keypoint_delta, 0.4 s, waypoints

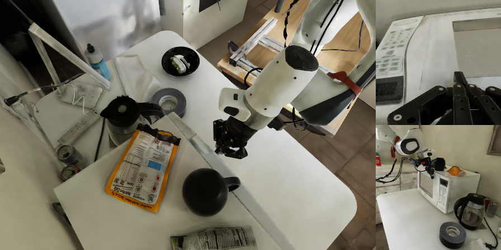R 87 650 242, -37 90 -21, 52 2 -85, 0. Camera 922, 0 89 45, 100 0 0

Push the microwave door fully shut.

R548489541497499494497498494
